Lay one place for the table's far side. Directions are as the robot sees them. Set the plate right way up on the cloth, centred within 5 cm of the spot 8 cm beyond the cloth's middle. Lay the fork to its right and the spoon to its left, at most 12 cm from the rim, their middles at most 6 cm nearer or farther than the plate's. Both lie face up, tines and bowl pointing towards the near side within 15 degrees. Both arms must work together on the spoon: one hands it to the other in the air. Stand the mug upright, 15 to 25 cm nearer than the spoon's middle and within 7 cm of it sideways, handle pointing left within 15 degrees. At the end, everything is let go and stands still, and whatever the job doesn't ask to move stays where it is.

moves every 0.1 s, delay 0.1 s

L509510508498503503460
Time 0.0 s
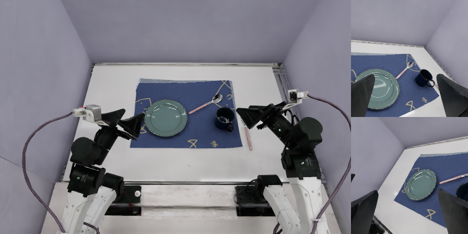C559 R562649353446497584568557546095 L465650348542483589578457454094

L517520515496505506460
L525530522494508509460
L521525520496506508484
L519520520498506508488
L520514519501507507500
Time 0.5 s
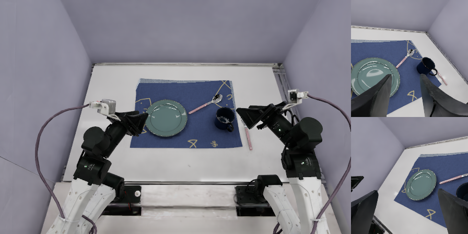C559 R562649353446497584568557546095 L472661354550497587578457454042

L525515521502508508500
L523514517502508507500
L525515516502509507500
L524512517503509507500
L527513519504511508500
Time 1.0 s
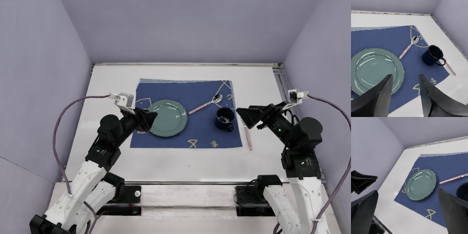C559 R562649353446497584568557546095 L479672362555510583579462452040

L524508515505510506500
L525510516504511507500
L526507516505511506500
L530506519506512507500
L526501517506511505500
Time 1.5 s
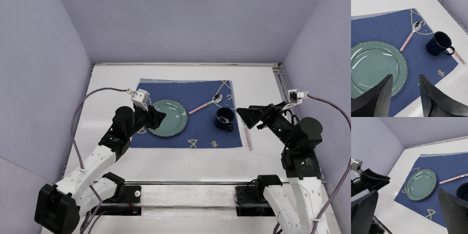C559 R562649353446497584568557546095 L487685369561523576578467447040

L527496519507511505500
L528491522509511504500
L533494527508513505500
L529495522507511504500
L528498522507511505500
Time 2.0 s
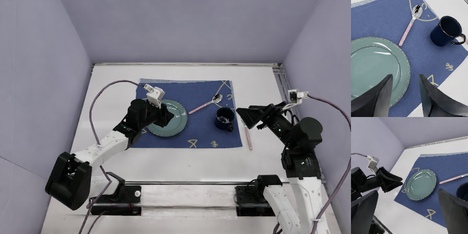C559 R562649353446497584568557546095 L496696376565535568576473441040

L529498522507512505500
L534501526507513506500
L529499522507511505500
L529501521506512505500
L530502522507512505500
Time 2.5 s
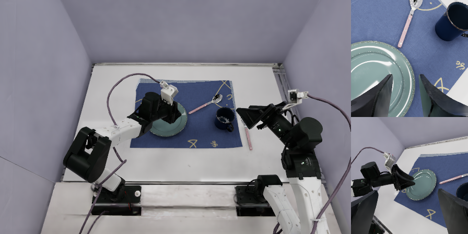C559 R562649353446497584568557546095 L504706383567544560572480434040

L534505527506513506500
L529506521504511506500
L528509519503512507500
L528509519503512507500
L531512522503513508500
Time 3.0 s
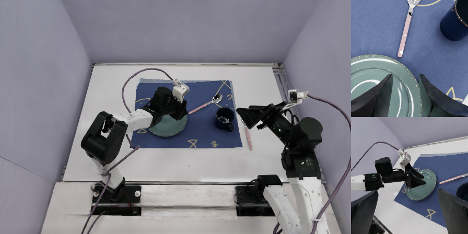C559 R562649353446497584568557546095 L513713391568551553567488427040

L527512517503511507500
L524512513502511507500
L521507511502510506500
L521502513503509504500
L519501511503508503500
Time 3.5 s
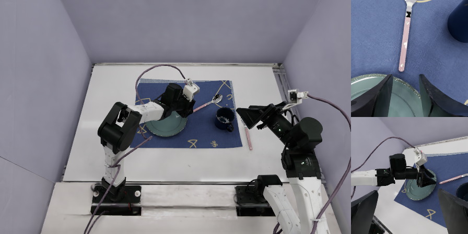C559 R562649353446497584568557546095 L520722398567558547560494420040

L516501508502507503500
L514499507502506502500
L514497507502506501500
L513496506502505501500
L513496506502505501500
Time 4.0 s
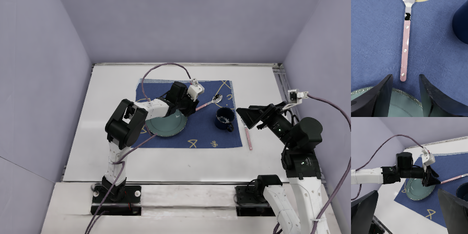C559 R562649353446497584568557546095 L523726400566562543557497418040

L513496506502505501500
L512495505502505500500
L510493504502504500500
L508492503502503499500
L508490503502503498500
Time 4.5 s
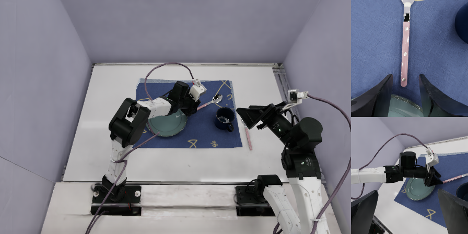C559 R562649353446497584568557546095 L525728402565564542555499416040

L508489503502503498500
L509489503502503498500
L508490502502503498500
L506494500501502498500
L503499498
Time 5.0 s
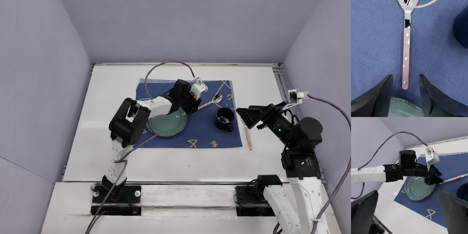C559 R562649353446497584568557546095 L527726403566562542554500416040

hold
hold
hold
hold
hold
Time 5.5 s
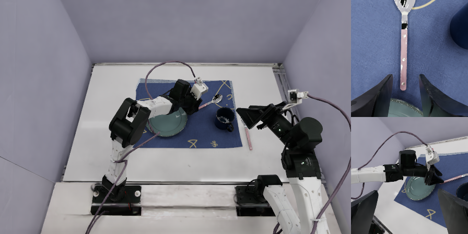C559 R562649353446497584568557546095 L527725402567562541553499415040

L498502500500501500500
L496505499
L494507498500502500500
L493508498
L493511498
L494514498
L494514499
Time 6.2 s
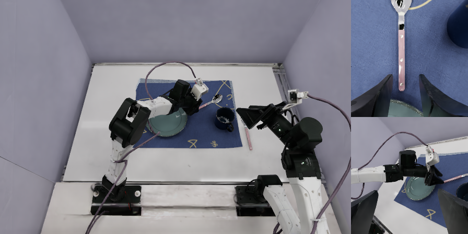C559 R562649353446497584568557546095 L528726401569561539550499414040

L494515499
L493516499
L493514499
L494515499
L494515500
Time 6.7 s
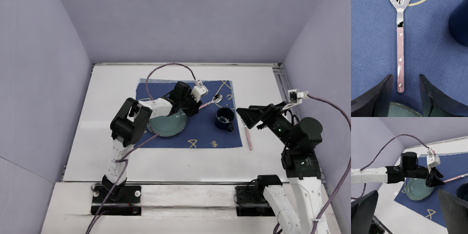C559 R562649353446497584568557546095 L528729401569561539550499413040

L494514500
L493515499
L493515499
L493513499
L493514500
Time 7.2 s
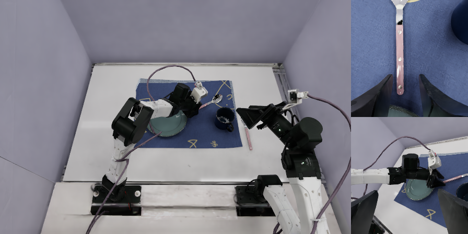C559 R562649353446497584568557546095 L528731401569561539550499413040

L493515500
L493513499
L493513499
L493512499
L493511500
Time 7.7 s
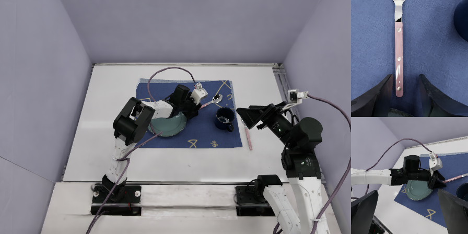C559 R562649353446497584568557546095 L528734401569561539550499413040

L493512499
L493513499
L492513499
L493513499
L492513499
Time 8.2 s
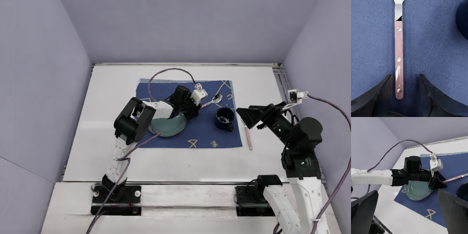C559 R562649353446497584568557546095 L528735401569561539550499413040

L492513498
L492515498
L491516497
L491518497
L490519496498499502500
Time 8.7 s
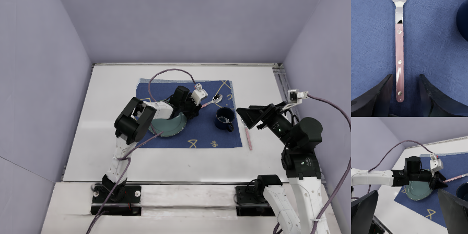C559 R562649353446497584568557546095 L529735402570559540550500413040

L489520496498499503500
L489522495497499503500
L488523494497499504500
L488525494497498504500
L500500500500500500500
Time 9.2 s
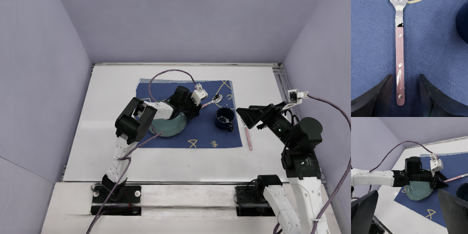C559 R562649353446497584568557546095 L530735403571557540549501413040

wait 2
L497501501
L497501501
L497500501
L497500501
L498500500
hold
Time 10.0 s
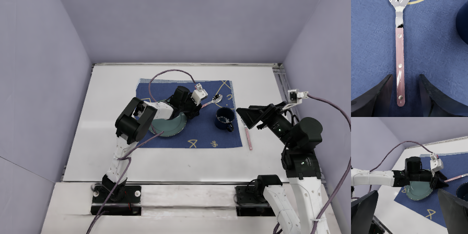C559 R562649353446497584568557546095 L530735403571557540549501413040

hold
L499500500500500500460
L499500500500500500460
L499500500500500500474
L499500500501499500489
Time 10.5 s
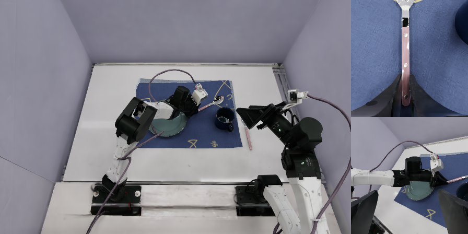C559 R562649353446497584568557546095 L530735403572557540549500413012

L499500500501499500489
L499500501501499500489
L499493501
L499485501
L499468501
L499451501
L499452502
L502455505503500498490
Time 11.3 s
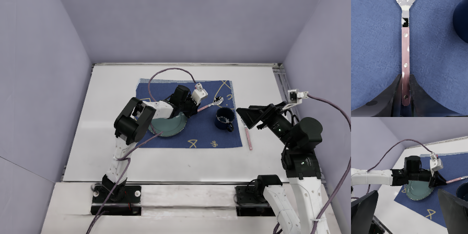C559 R562649353446497584568557546095 L529733401570561538549498413012

L503464507505500497490
L504473506504500497490
L504476506505500497490
L505474507506500497490
L505474508506500496490
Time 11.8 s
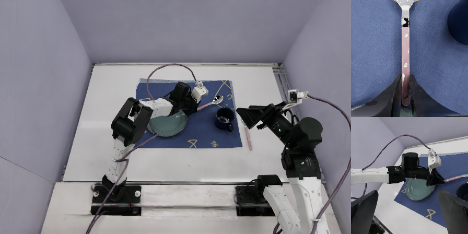C559 R562649353446497584568557546095 L528730401569562537549498413012

L505476508506500496490
L503483507504500497490
L502493503
L501502501
L500505500
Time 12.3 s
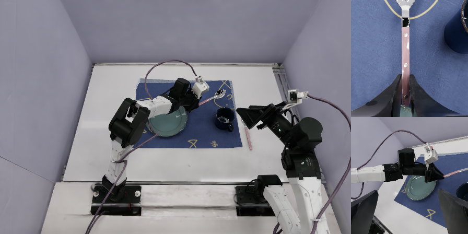C559 R562649353446497584568557546095 L529722403571557540549500413012

L500505500
L500505500
L500505499
L500506499
L500506499
